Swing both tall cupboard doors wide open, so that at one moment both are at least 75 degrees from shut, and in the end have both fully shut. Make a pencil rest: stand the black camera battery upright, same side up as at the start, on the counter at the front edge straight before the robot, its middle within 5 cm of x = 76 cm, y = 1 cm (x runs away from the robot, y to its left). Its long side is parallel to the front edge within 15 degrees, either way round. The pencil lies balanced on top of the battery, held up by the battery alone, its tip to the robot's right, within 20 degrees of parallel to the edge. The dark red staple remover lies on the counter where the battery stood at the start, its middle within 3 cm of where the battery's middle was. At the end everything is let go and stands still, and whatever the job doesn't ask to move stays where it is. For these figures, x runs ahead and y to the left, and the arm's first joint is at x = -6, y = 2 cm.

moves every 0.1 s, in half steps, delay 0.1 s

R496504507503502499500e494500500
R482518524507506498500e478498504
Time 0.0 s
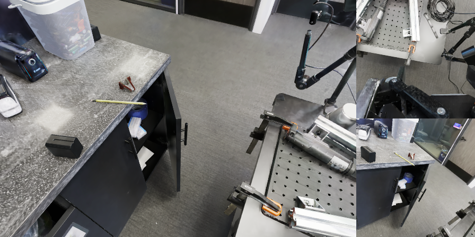C551 R541525292528593477473485405084e637454279

R462538553516512495500e453498510
R440564590526520491500e423498520
R419590624533528489500e391502533
R402610652538532487500e363508549
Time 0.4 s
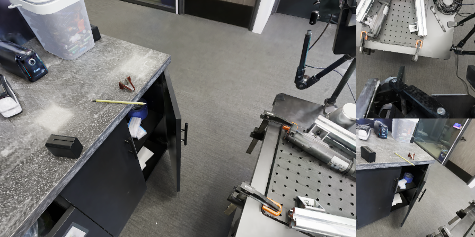C551 R535534304528595486464497407084e629454282

R391630673540534487500e344520571
R385650688539536489500e332536594
R382670696536536492500e332554615
R414622643525526495500e375546593
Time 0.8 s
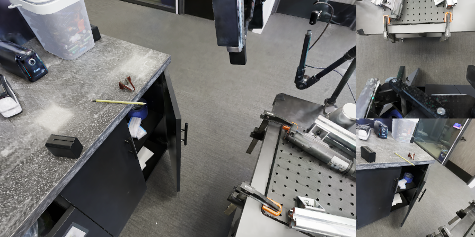C551 R522554328530595499451514414084e613457290

R416634641521526498500e386562609
R412646647520528504500e398578625
R408674660521530513500e406598647
R410700660516534517500e415618664
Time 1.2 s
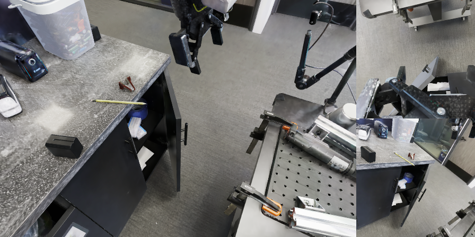C551 R512576350529595506441523423084e598466307

R417710650507536523500e434636672
R423704633502538528500e456644668
R426684615497538530500e478646657
R432660598496536532500e495642637
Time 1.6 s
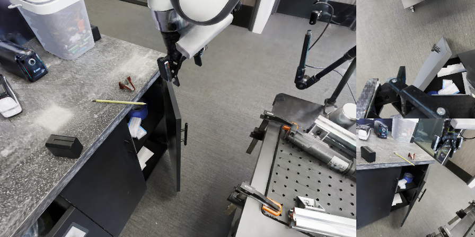C551 R504611372517598505425516436084e591485330

R438632583494536532500e508630616
R446604567495532530500e515614593
R454576553495528524500e516592570
R463546537497520518500e511566545
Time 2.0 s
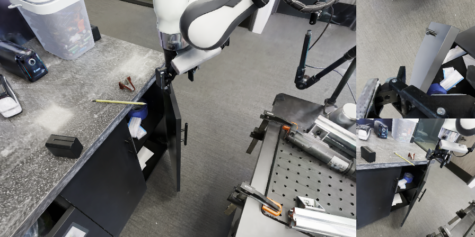C551 R499628381504600500416503447084e592499344

R469522524499512510500e505540525
R474504515502508507500
R480496511503506503500
R485494508
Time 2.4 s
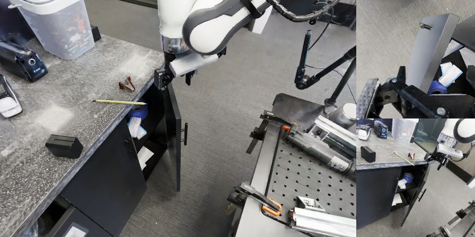C551 R497630382501600499414500449084e593503347

R489496509
R491498510
R493498508
R496500505
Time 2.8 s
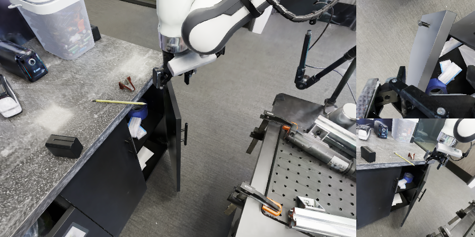C551 R496629383500600500413500450084e593504347

hold
hold
hold
hold
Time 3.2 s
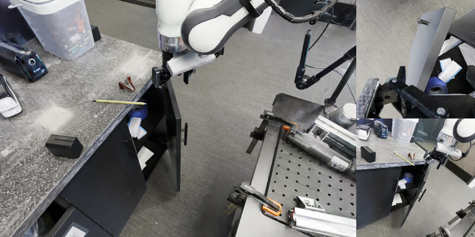C551 R495630383500600500413500451084e593505348

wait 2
R503526499
R504554501
R504582501
R503600505
R498588508
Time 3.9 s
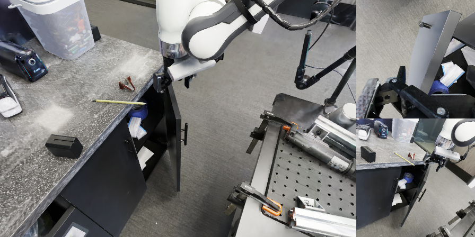C551 R497637382502600499413501451084e592509349

R505580512501498503500
R514570517
R532546525504494501500
R545528529504490499500
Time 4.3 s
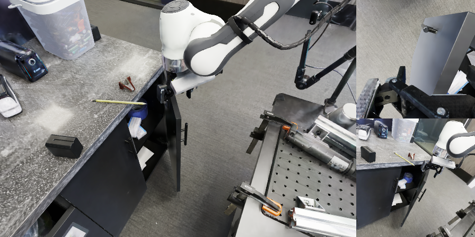C551 R500649383503600499413502450084e591515350

R562510536506482494500
R579500542507474490500
R575498536507476492500
R587494542508472488500
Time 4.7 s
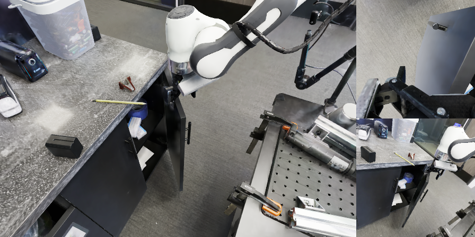C551 R507652389506600502417506444084e593516352

R596490549511468485500
R593486546511468485500
R596484555512466483500
R596482561514464483500
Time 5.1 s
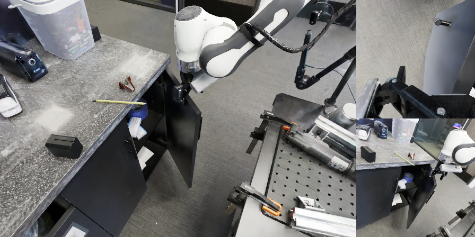C551 R516652396511599508426514434084e595515353

R587482557513468485500
R584482560512468489500
R579482562509468492500
R566482556508470496500
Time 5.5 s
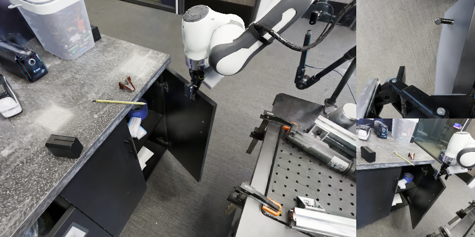C551 R524652404515598514435521427084e597513354

R556484549504474499500
R540466531504480501500
R527448515501484503500
R516418497501488503500
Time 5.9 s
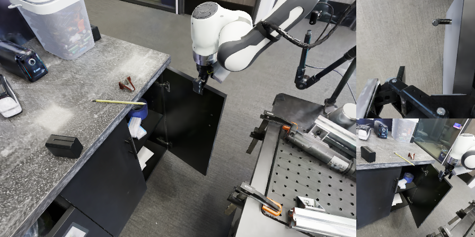C551 R529650411514597518441523422084e601511354

R511396485499490502500
R495400455494490506500
R487416427489488509500
R488440417484488510500
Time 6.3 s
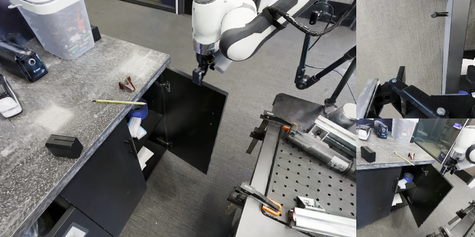C551 R525638409510598519443521421084e603505353

R483468407481488513500
R475486404480488517500
R468496402479488519500
R480498423483490516500
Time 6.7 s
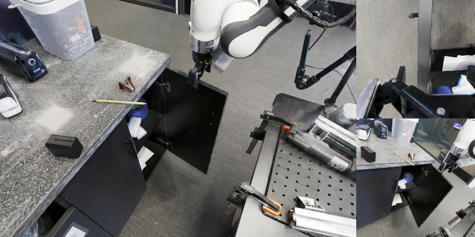C551 R519636398504599513445513418084e604501352

R473504425486490517471
R464510426488490517471
R455516417488490519475
R465514432491494516485
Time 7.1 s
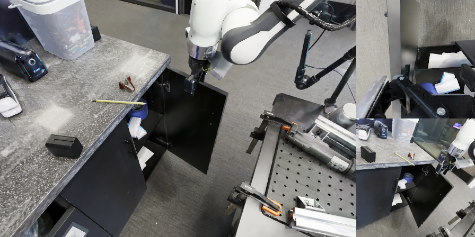C551 R513638388495600508448505415058e603502352

R459522437495494515494
R452528439500496515500
R444536437502496515500
R459532450503498511500
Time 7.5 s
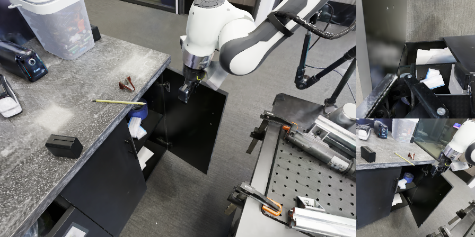C551 R505642379489599507450500413055e600504351

R456534453505498512500
R450536457506498514500
R440540456508498515500
R454534467507498513500
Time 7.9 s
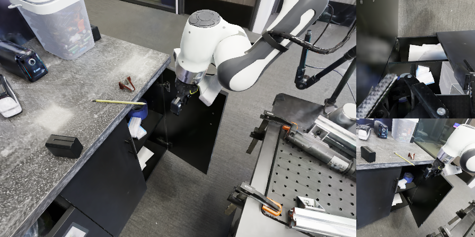C551 R498647371484598509451500413055e594508349

R448536465507498513500
R444536464506498514500
R435540459507498517500
R449532467504498514500
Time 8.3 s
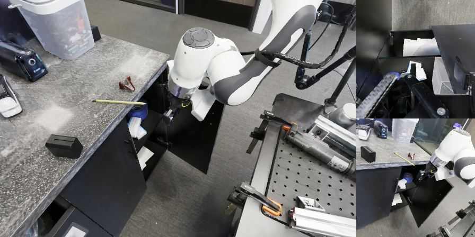C551 R491651365480597512452500412055e587511347

R446534464505498512500
R442536463506496514500
R435540459507496517500
R449532467504498514500
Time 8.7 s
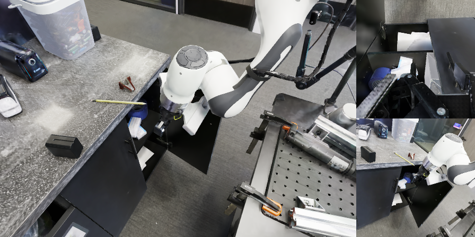C551 R483656359475596514453501412055e580516343

R443536468504498514500
R436536470504496514500
R426540469505496516500
R441534475502496513500
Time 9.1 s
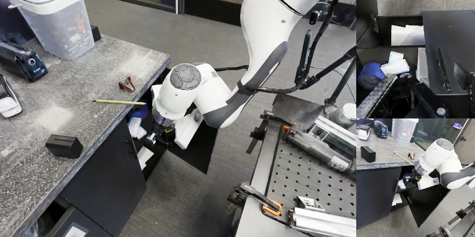C551 R475661353471594517453501412055e574522339

R434534490501498511500
R431532506500498508500
R430530516500498508500
R435530515498498506500
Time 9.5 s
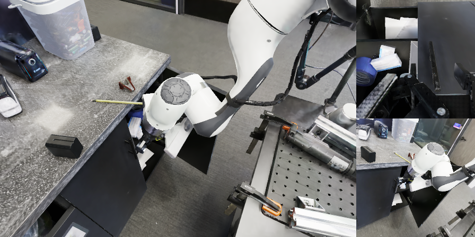C551 R465666352467592519453501412055e570531336

R451526510
R458524508
R463518510
R465514510
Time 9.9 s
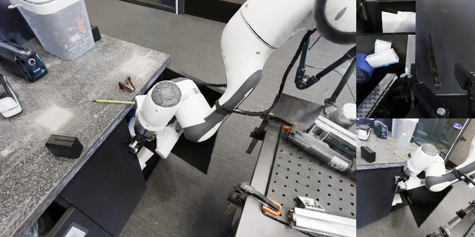C551 R460669354466592519453500412055e569538335

R470512509
R473512506
R474512504
R474510504
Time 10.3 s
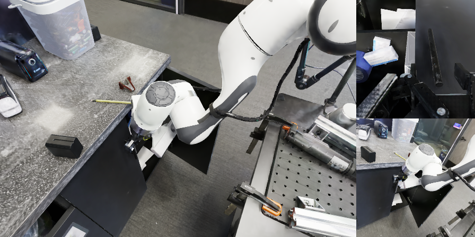C551 R457670355466592519453500412055e569542334

R476510503
R481506500
R486504498
R490502497
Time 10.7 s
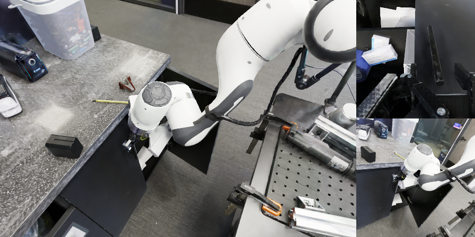C551 R455671356466592519453500412055e568545333

R492502498
R493500496
R493500496
R495500496
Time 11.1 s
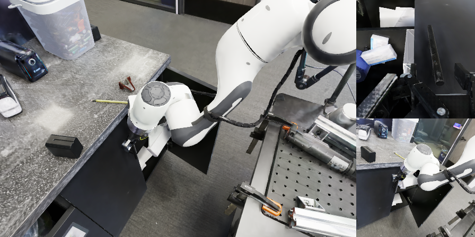C551 R454671356466592518454500411055e568546333

R497500497
hold
hold
hold
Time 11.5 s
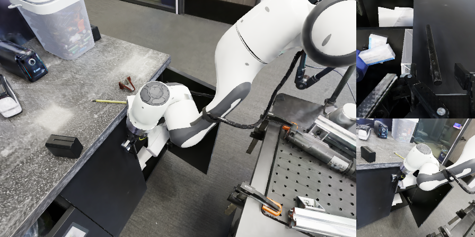C551 R454671356466592517454500411055e568546333

R500498500500500500460
R500498500500500500460
R500498500500500500460
R500498500500500500460
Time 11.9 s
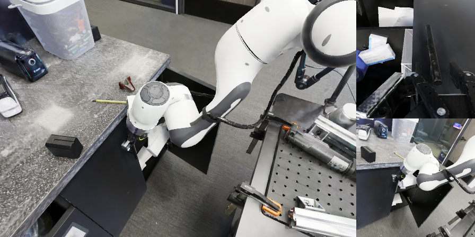C551 R454671356466592517454500411032e568546333

R500498500500500500468
R500498500500500500478
R500498500502500501487
R502498501502500501487
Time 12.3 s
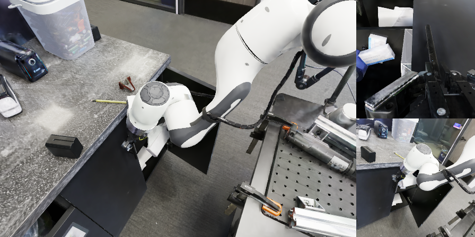C551 R454671356466592517454500411012e568545332

R502498501502500501487
R502498501
R502498501
R502498501
R502500501
R524500482499510497490
R549500465497520495490
R570500444496530492490
R588500425495536490490
R601502410493538487490
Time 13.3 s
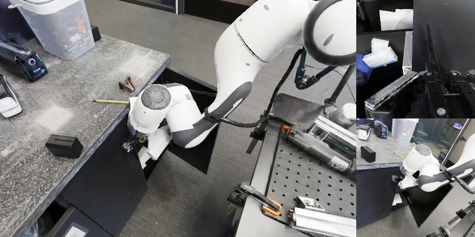C551 R458671352468592521443499418013e566540331

R604502396492538487490
R602502387490538486490
R600502382490538486490
R591502377490538486490
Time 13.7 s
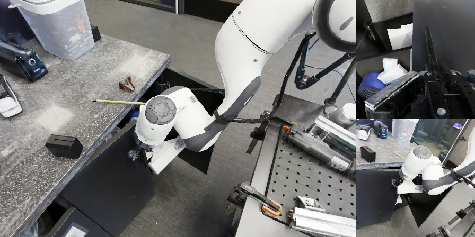C551 R469671342477594523428499431012e564530327

R583502375489536488490
R575502375490536491490
R565502372490536491490
R558502367490536493490
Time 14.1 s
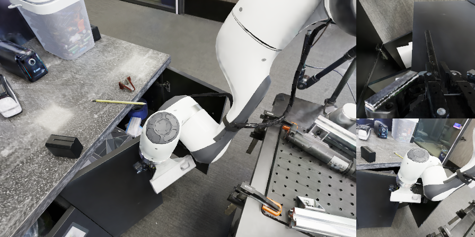C551 R477671329484596524416500445012e562524323

R554502366488536492490
R545502363487536494490
R537502361489536495490
R531502361491536495490
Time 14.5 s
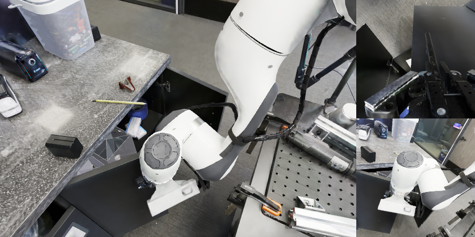C551 R481671316490597523409500460012e560521318

R522502390493526496490
R515502392494526498490
R508502394494530498490
R505502389496534499490
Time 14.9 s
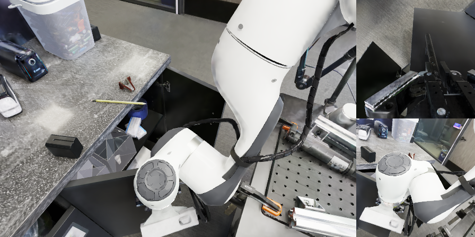C551 R483671301494597523403500475012e557520311

R503502409496526499490
R498502407497528497490
R494502412499528497490
R491502415499530497490
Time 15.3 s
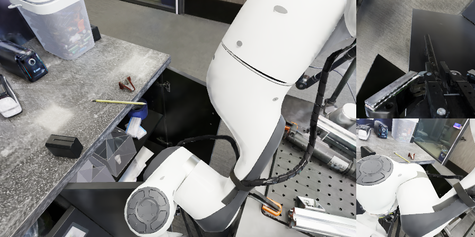C551 R482671289496597523401499489012e555521305

R492502420499528497490
R494502437499520497490
R494502446499516497490
R495502455497514497490
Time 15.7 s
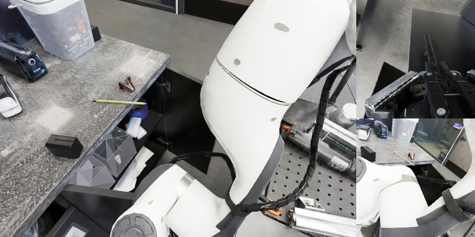C551 R480671282498597523400498498012e554522302

R497502457497514495490
R496502459497512495490
R497502461497512495490
R497502463499512497490
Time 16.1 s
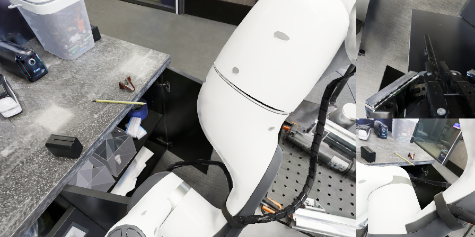C551 R479671278500597523400499503012e553524299

R497502463499512497490
R497502463499510497490
R499504470499508496490
R501504475499506496490
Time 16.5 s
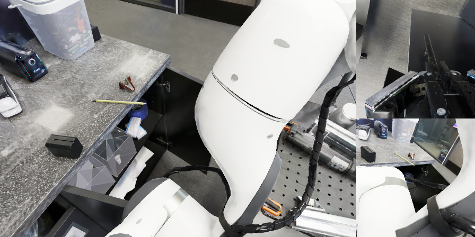C551 R478671275500597523400498507012e552524298

R504502480499504496490
R505504483
R505504485
R505504485
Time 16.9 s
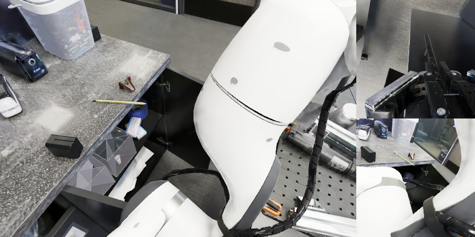C551 R477671274500597523400499507012e552525297

R507502485
R507502490
R509502492
R510502495
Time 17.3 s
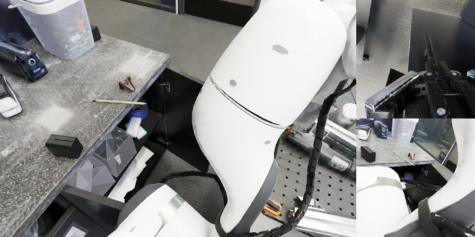C551 R477671273501597523400499508012e552526297

R510502495
R509502497
R509502497
R509502497
R509502497
R509502497
R509502497
R509502497
R520502523499490497490
R530502551499480497490
R538502579499470497490
R541502603498462499490
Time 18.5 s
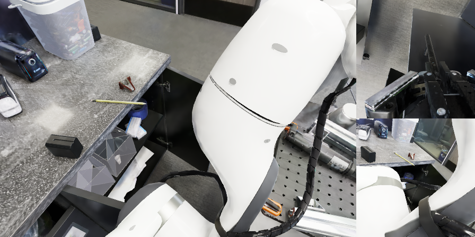C551 R478671277501597523400501502012e553525301

R543502618499458502490
R536502626499456502490
R528502630501456503490
R523502633501456503490
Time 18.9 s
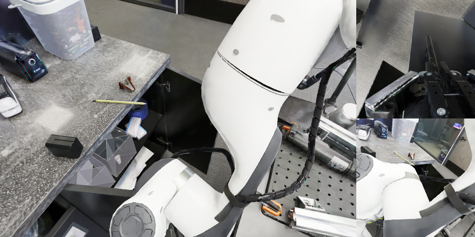C551 R482671289499598521401502485012e555522308

R516502603503466505490
R510502604503466505490
R503502606505464506490
R497502616505460506490
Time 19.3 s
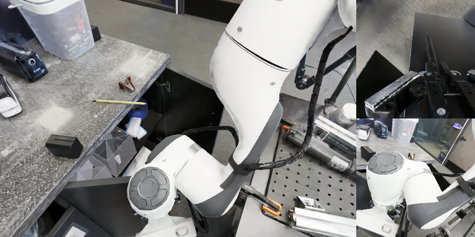C551 R483671302495598520405501468012e559521315

R497502596505470506490
R489502601506468506490
R484502606508466507490
R478500617512462508490
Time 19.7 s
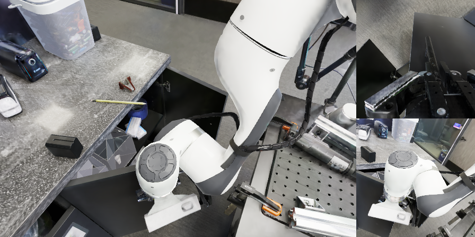C551 R482671311492598519409501458012e560521320

R467500626512458508490
R458500629513456510490
R454500628513458510490
R444500625513458512490
